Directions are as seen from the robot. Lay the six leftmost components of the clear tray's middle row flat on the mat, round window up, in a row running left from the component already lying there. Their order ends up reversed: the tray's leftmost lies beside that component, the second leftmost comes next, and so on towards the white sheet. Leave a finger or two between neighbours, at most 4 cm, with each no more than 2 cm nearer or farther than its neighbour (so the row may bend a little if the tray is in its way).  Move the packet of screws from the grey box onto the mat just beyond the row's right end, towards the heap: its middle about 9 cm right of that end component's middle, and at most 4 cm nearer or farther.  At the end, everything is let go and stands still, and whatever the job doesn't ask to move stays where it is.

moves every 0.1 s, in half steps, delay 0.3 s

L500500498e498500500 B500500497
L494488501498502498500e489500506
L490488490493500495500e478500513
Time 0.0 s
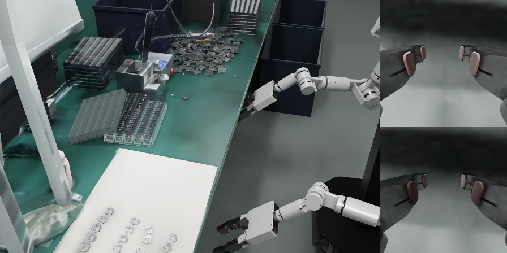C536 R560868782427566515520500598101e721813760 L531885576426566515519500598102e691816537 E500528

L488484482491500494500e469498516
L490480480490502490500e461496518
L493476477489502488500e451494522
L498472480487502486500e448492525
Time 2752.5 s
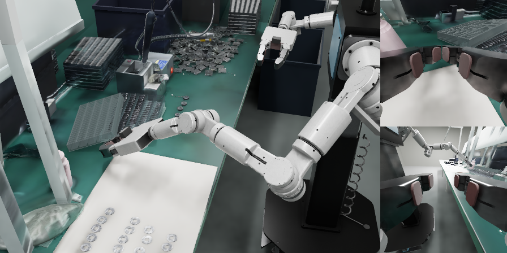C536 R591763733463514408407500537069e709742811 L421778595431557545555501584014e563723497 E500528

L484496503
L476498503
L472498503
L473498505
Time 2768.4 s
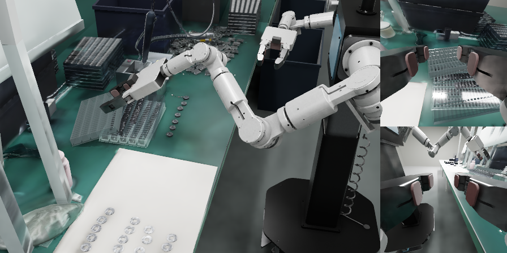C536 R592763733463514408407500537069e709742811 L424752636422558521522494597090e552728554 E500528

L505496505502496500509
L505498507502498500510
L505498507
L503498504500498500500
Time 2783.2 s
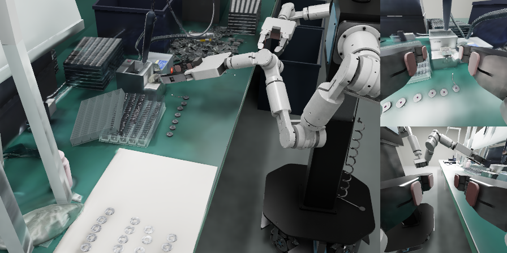C536 R596763763463514408407500537069e713742841 L481760705417539540545502589098e595767599 E500528

B502480499
B503481499
B503481499
B503481500
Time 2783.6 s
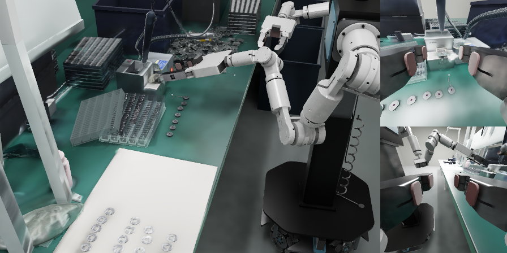C536 R596763768463514408407500537069e714742846 L481760710417539540545502589098e596767604 E500528

B503481500
B503481499
B502481499
B502481500
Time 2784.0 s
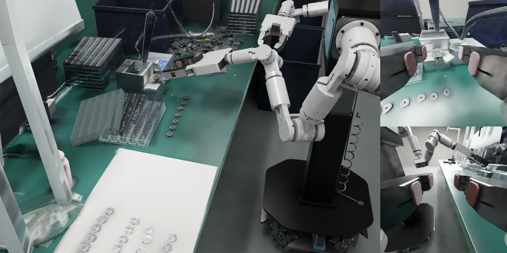C536 R597763773463514408407500538069e714742851 L482760715417539541545502589098e596767609 E500528

B502481500
B503480499
B503480499
B503480499
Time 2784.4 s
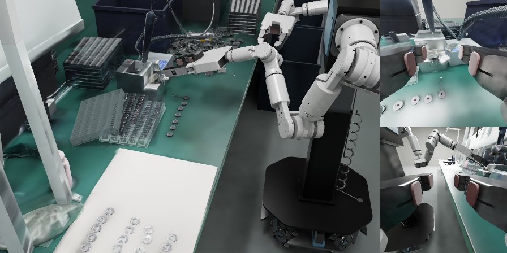C536 R597763778463514408407500538069e715742856 L482760720417539541545502589098e597767614 E500528

B503480500
B503481500
B502481499
B502486500
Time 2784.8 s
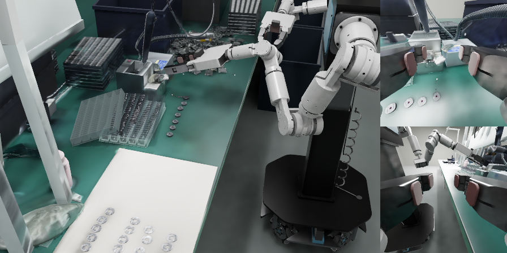C536 R598763783463514408407500538069e716742860 L483760725417539541545502589098e597767619 E500528

B502491500
B501495500
hold
hold
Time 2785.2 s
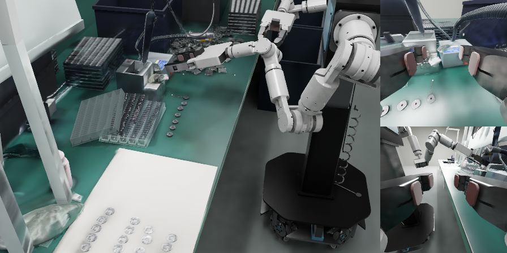C536 R598763787463514408407500538069e716742864 L483760729417539541545502589099e597767623 E500528

hold
hold
hold
hold
